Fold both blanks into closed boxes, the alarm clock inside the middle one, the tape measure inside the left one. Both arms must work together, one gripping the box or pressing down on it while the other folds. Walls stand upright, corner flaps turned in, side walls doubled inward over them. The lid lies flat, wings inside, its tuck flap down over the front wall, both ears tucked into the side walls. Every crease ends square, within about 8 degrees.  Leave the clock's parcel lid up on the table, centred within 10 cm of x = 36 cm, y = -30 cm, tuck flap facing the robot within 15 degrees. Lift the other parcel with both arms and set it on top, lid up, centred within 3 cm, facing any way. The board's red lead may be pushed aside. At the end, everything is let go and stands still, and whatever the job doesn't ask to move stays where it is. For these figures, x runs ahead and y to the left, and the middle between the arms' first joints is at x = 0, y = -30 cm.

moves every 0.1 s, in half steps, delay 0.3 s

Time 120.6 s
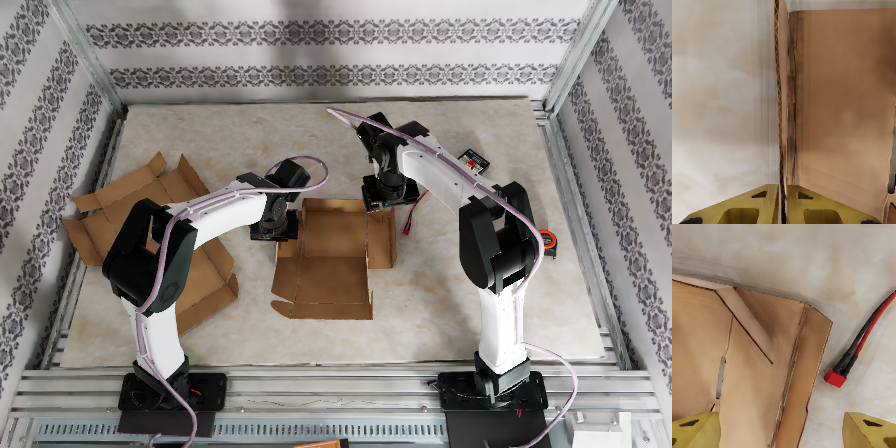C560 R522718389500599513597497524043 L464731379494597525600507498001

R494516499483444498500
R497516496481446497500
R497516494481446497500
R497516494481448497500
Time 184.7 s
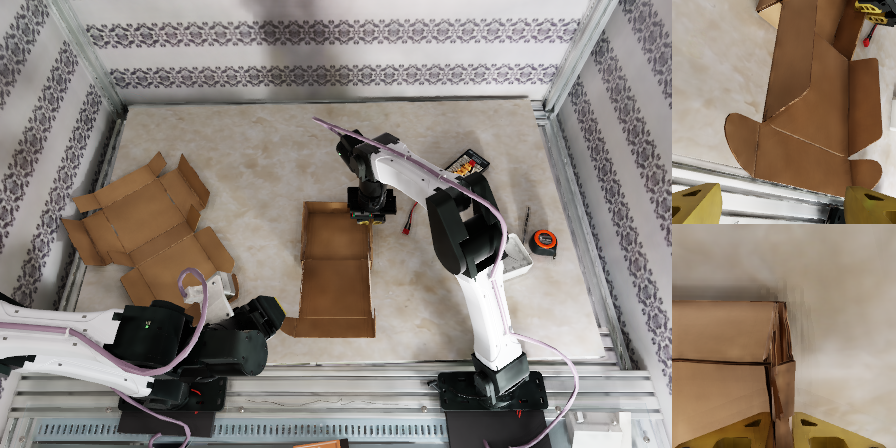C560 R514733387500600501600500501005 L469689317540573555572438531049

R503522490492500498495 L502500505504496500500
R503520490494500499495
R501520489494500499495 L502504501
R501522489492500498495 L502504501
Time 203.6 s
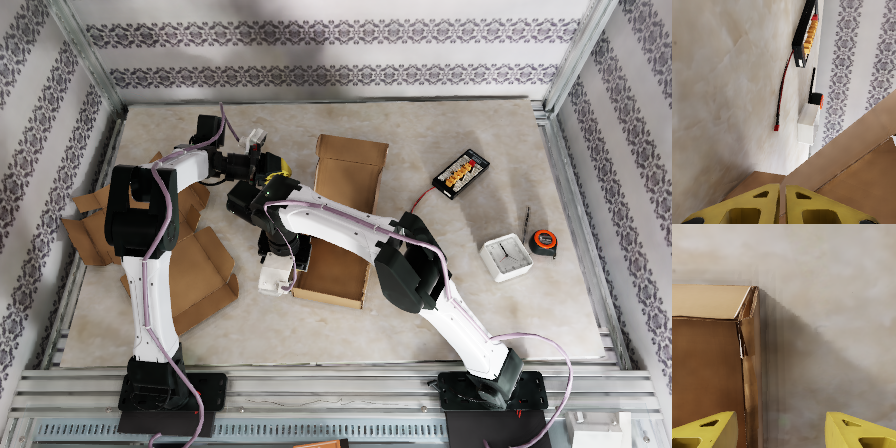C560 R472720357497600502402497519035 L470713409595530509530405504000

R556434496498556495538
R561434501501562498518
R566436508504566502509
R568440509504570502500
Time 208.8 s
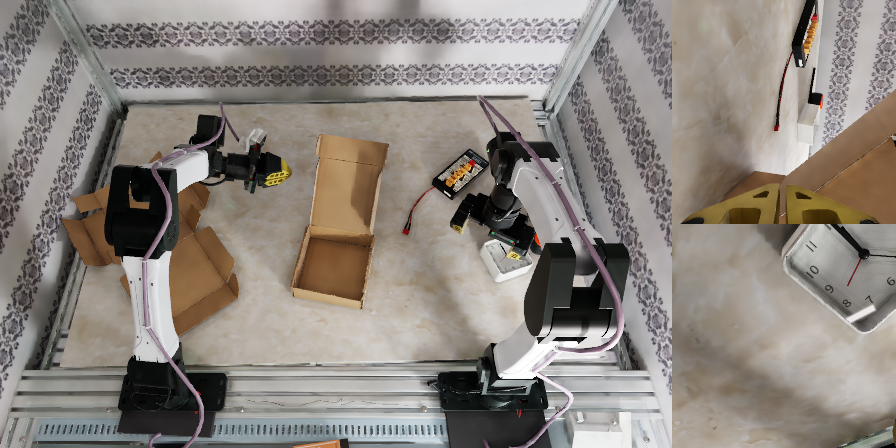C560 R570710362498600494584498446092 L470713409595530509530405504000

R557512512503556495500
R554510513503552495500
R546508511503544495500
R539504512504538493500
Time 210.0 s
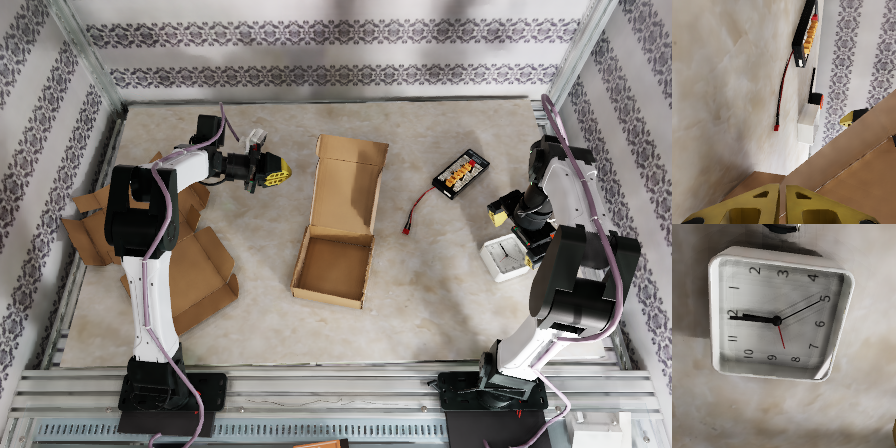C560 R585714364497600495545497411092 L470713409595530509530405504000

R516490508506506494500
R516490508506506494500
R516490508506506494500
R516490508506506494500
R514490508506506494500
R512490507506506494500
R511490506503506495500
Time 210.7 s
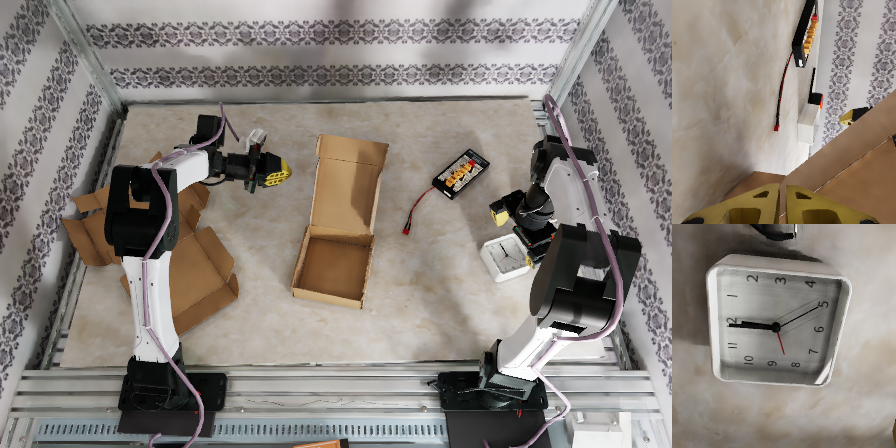C560 R585715365497600496544498410092 L470713409595530509530405504000

R510490503503504495500
R508490502
R505494498
R503496499
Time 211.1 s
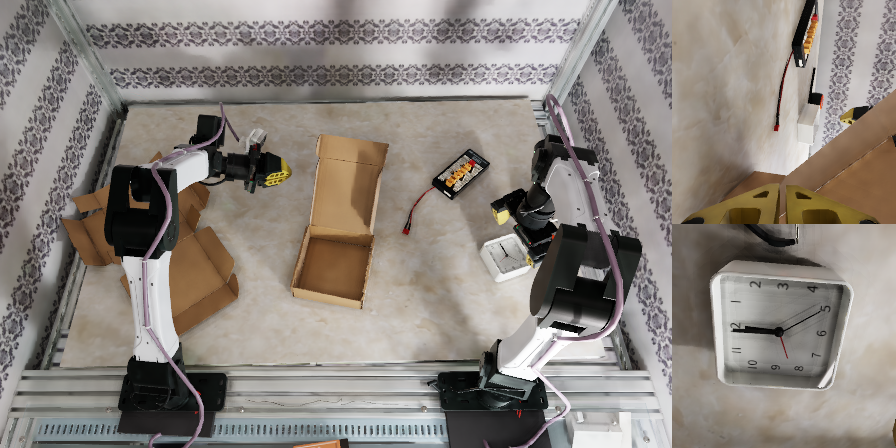C560 R586714366498600497542499409092 L470713409595530509530405504000

R501496498
R501496498
R500496500
hold
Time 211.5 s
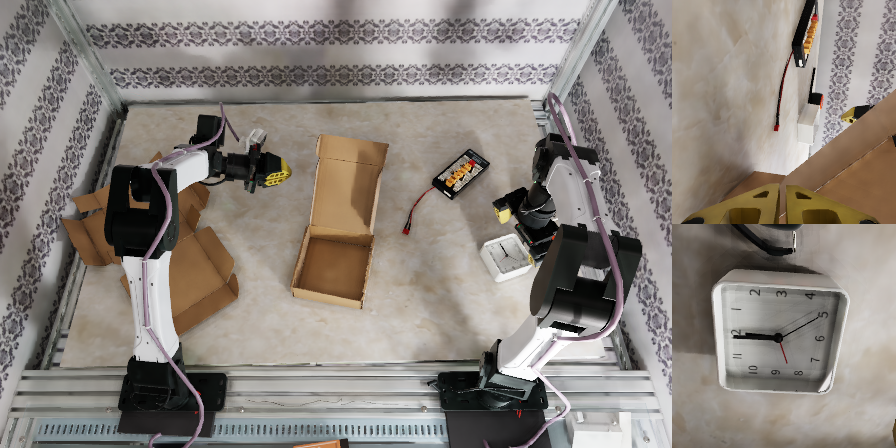C560 R587714366499600497541498409092 L470713409595530509530405504000

hold
hold
hold
R499530497499508502500
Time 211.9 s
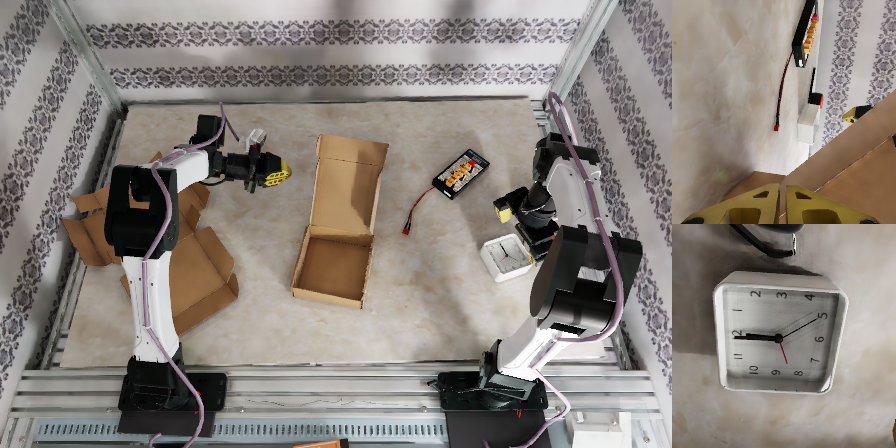C560 R587713366500600498541498409092 L470713409595530509530405504000

R499560497499516502500
R500570496497518501500
R498576495496512503500
R501572503497506501500
R500576500
R499578497495502502500
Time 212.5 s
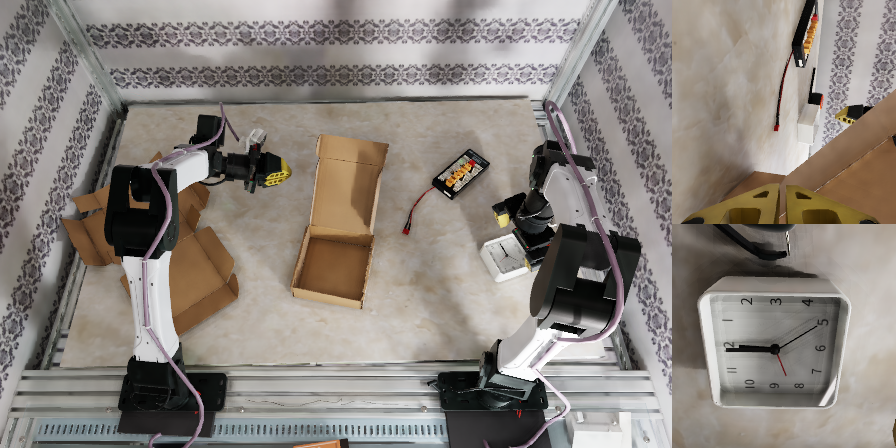C560 R587718365500600499536499407092 L470713409595530509530405504000

R498568495494502503500
R498560495495500502500
R498554492494500503500
R497554489492500502500
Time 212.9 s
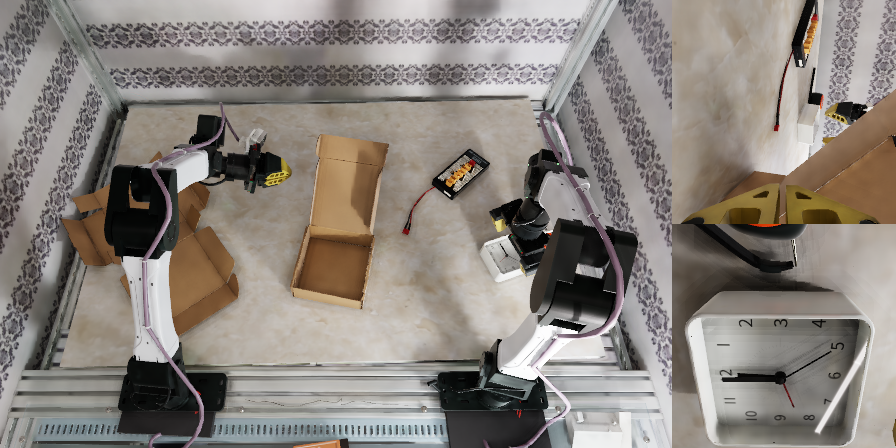C560 R587725366500600500535500406092 L470713409595530509530405504000

R496554486491500504500
R496554486491500504500
R495548484491500504500
R495540484489500503500
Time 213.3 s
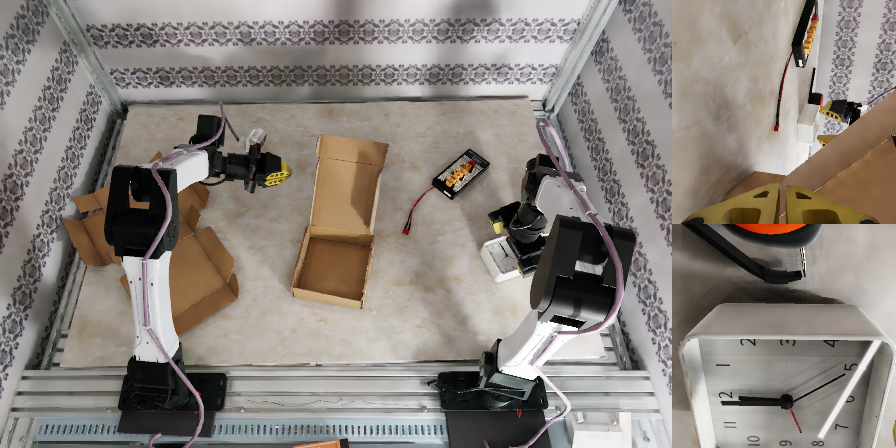C560 R588729367501600502535501406092 L470713409595530509530405504000

R495534484489500503500
R495532484489500503500
R495532484489500503500
R495532484491500504500
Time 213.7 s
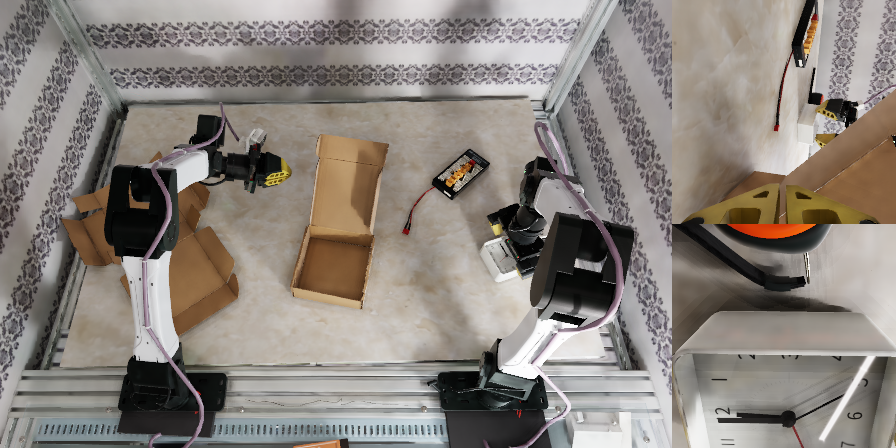C560 R588731368501600502535502406092 L470713409595530509530405504000

R495530484491500504500
R495530484491500504500
R494528486491500504500
R495518488494500503494
R497508496497500501494
R498502499500500500488
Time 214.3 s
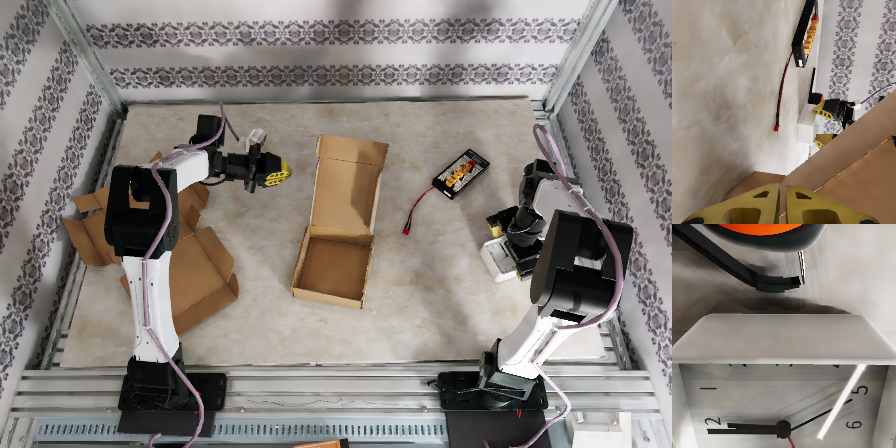C560 R588734366500600499535499406092 L470713409595530509530405504000

R496500498499500502488
R497500496499500502488
R497500496499500502494
R497500496499500502494
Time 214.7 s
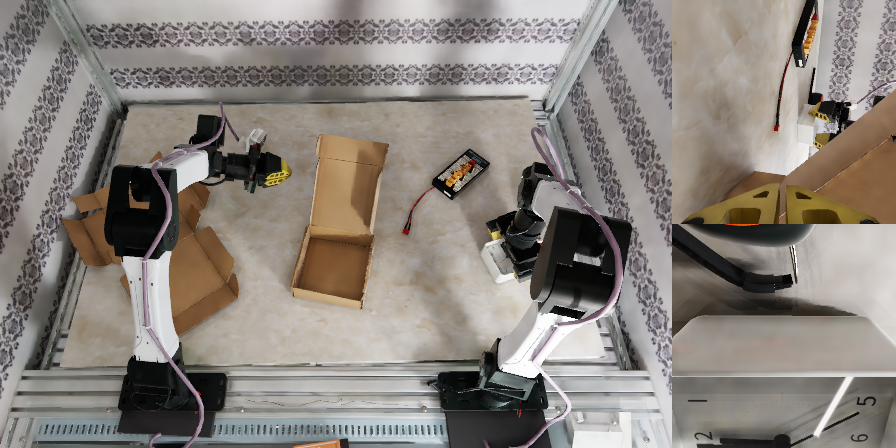C560 R588735366500600498535499406083 L470713409595530509530405504000

R497500496499500502494
R497500496499500502504
R498500499
hold
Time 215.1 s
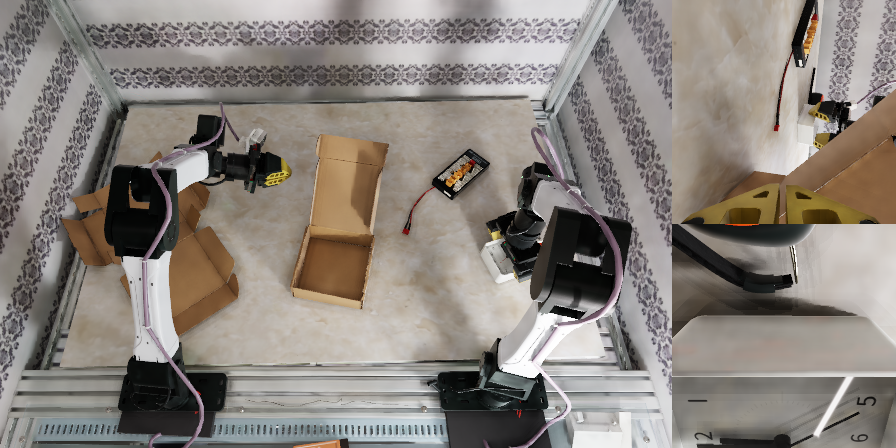C560 R588735366500600498535499406083 L470713409595530509530405504000

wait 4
R501460503501500498500
R502420505503500499500
R499374506
R498336512508496498500
R479352505510478498500
R460386490505462498500
R444432477497448501500
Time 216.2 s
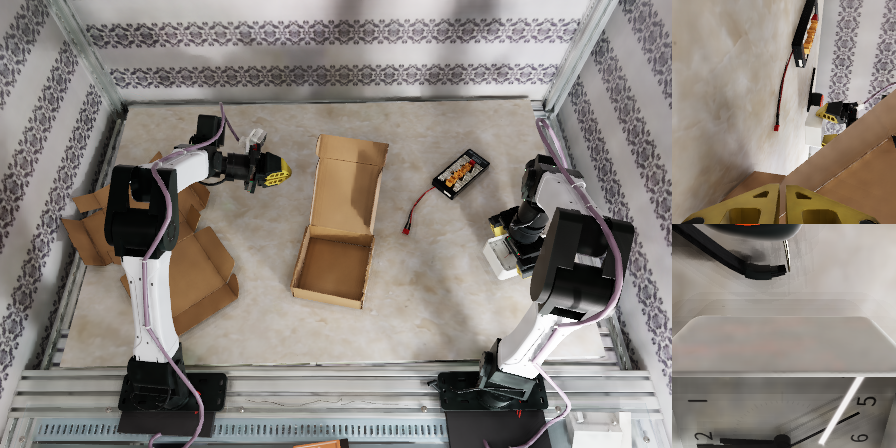C560 R588724368499600497534498406083 L470713409595530509530405504000

R435452481497440501500
R439458490503436499500
R441458496507436499500
R440460497512436499500
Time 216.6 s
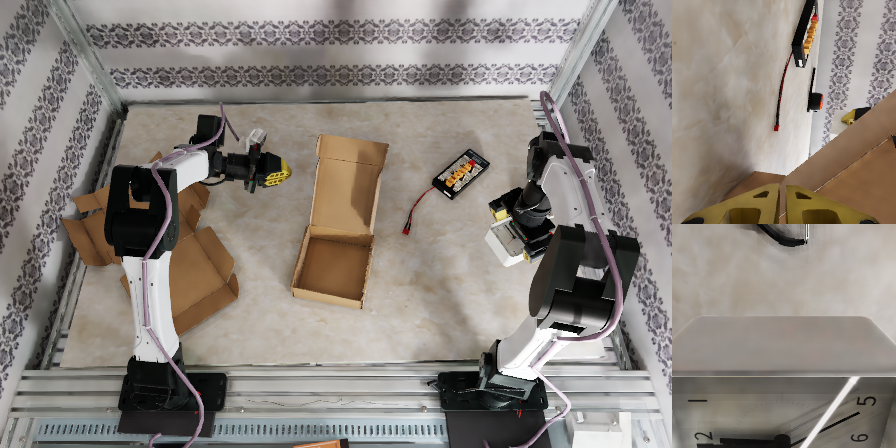C560 R582713365499600495550496414083 L470713409595530509530405504000

R439464495511436501500
R439468495509436500500
R439472490506436501500
R439474490506436501500
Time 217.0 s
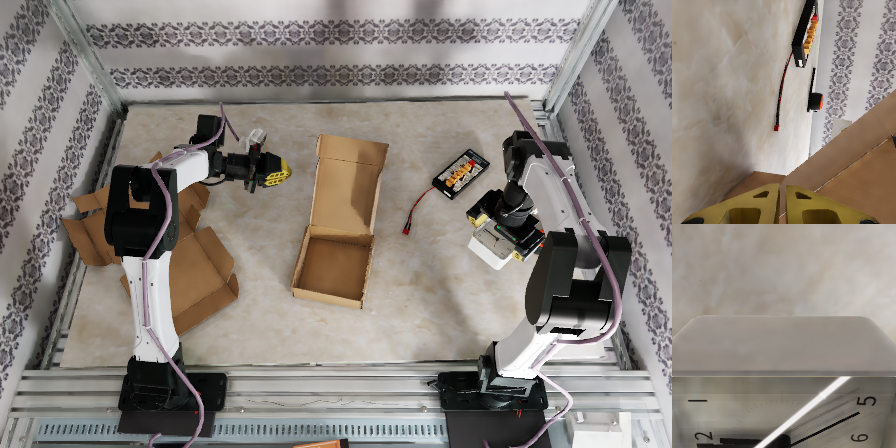C560 R573711364500600495573497432083 L470713409595530509530405504000

R441474491508438502500
R443472492508438502500
R443472492508440502500
R442470494510440503500
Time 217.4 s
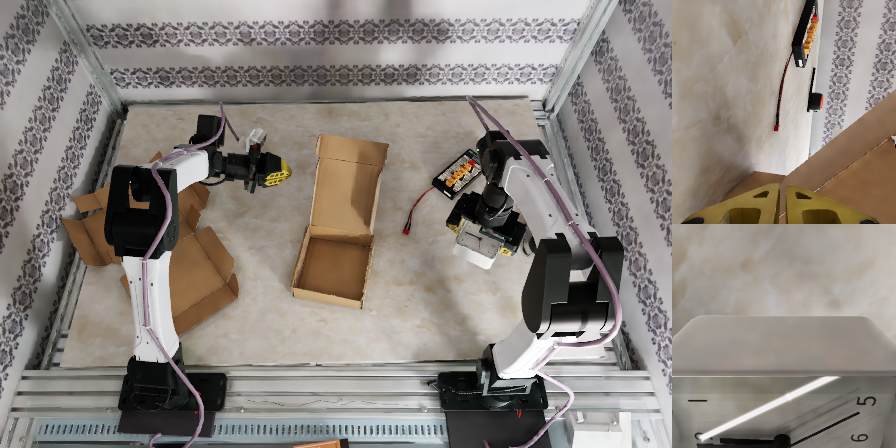C560 R566711363500600494588497453083 L470713409595530509530405504000

R441468496510440503500
R440470497510440503500
R439470499510440503500
R438468501509442505500
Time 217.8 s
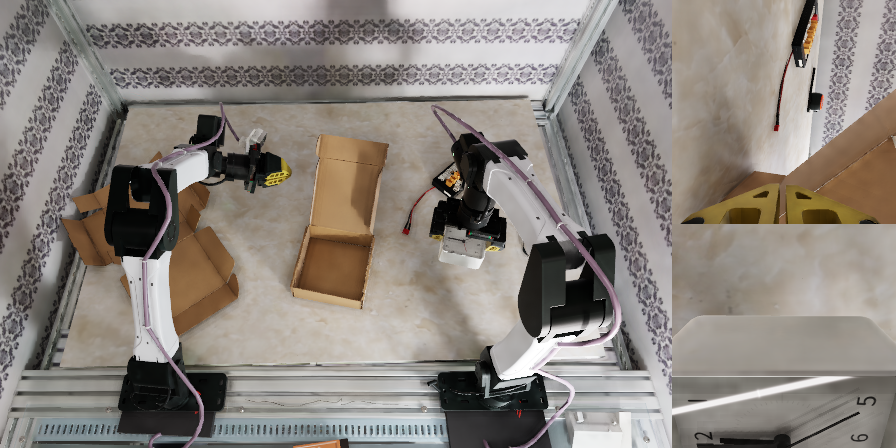C560 R558711362501600494598497480083 L470713409595530509530405504000

R438468505509442505500
R436472504509442505500
R433478503507440504500
R429482501505440503500
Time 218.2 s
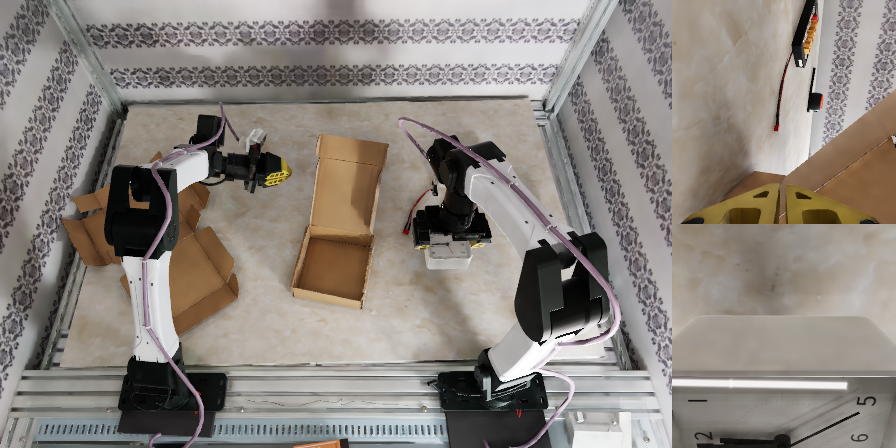C560 R549710360502600494600498507083 L470713409595530509530405504000

R427482504504440505500
R426480506504440505500
R426480503504440505500
R420480500504440505500
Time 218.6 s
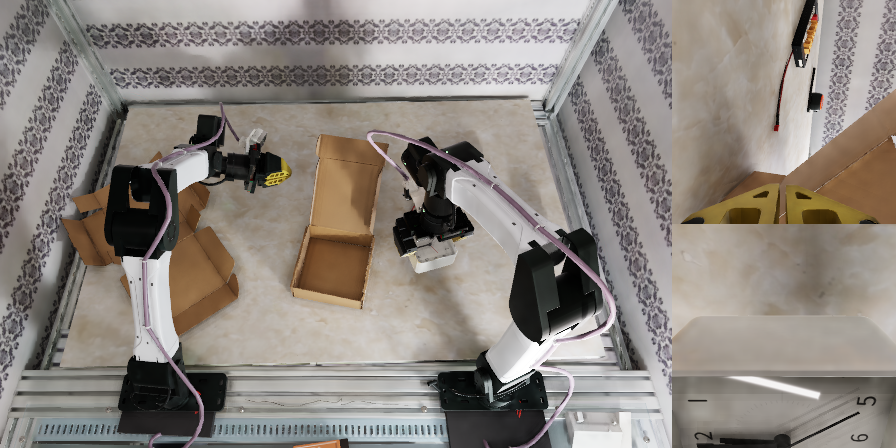C560 R539709359503600496593499537083 L470713409595530509530405504000

R419482500504440505500
R416484500504442505500
R414484499504442505500
R410484499503442506500
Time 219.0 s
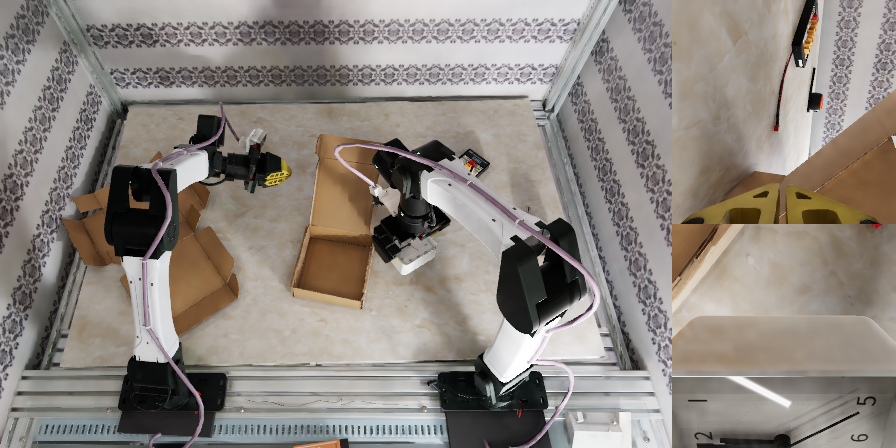C560 R529709359503600496579500561083 L470713409595530509530405504000

R408484498503440506500
R408484498503440506500
R409486497503440506500
R413486497502444505500
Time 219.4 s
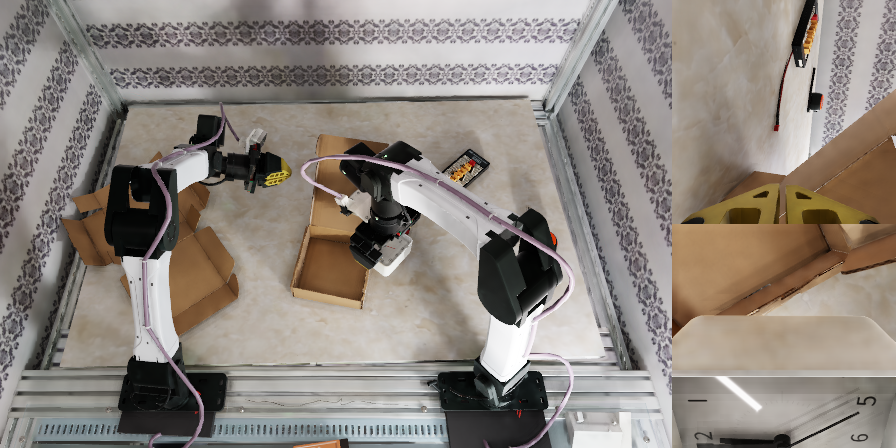C560 R518709359504600497563500578083 L470713409595530509530405504000

R421484494502450505500
R435484495502458505500
R446484491502464505500
R453484491501470503500
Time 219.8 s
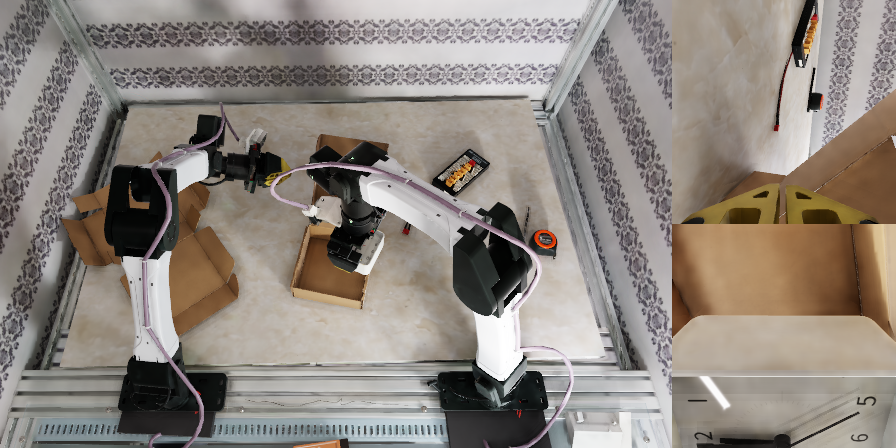C560 R505710359503600498538501593083 L470713409595530509530405504000

R456484493501474503500
R461486493501476503500
R466486491502480505500
R466484491502480505500
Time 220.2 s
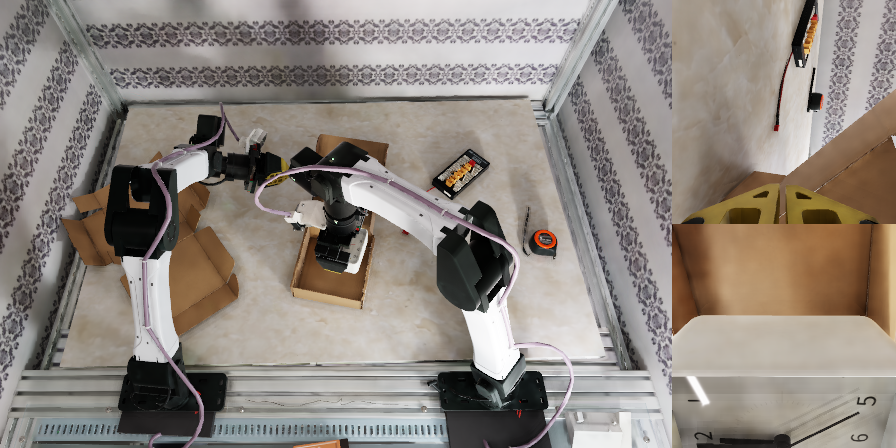C560 R499710359503600498526501597083 L470713409595530509530405504000

R468484492502482505500
R473484495502490505500
R483486493501496503500
R488486493
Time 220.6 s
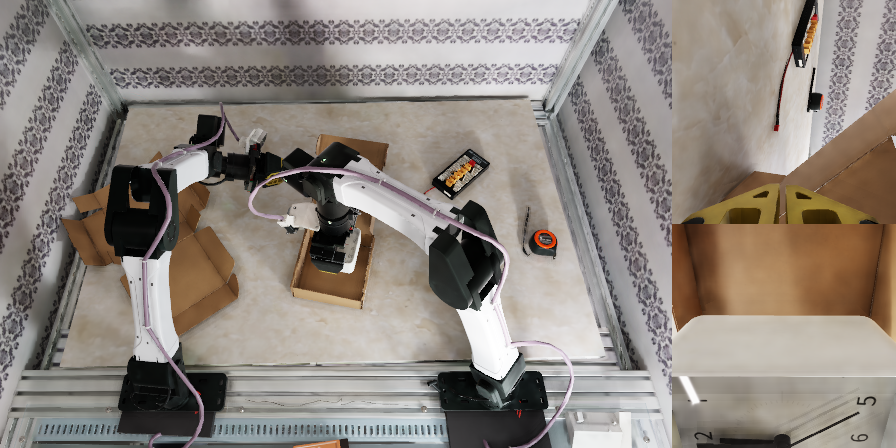C560 R497710359504600498520501598083 L470713409595530509530405504000

R485486494
R484486496502496505500
R484486496502496505500
R484486496502496505500
